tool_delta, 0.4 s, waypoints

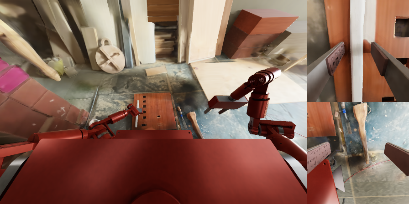R 412 543 257, -1 100 0, 100 1 -1, 94. L -187 887 397, -1 98 21, 100 0 3, 45. Base. Camera 928, 0 85 53, 100 0 0

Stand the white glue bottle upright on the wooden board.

R500500500500500500500 L503502479500500500499 B500500500
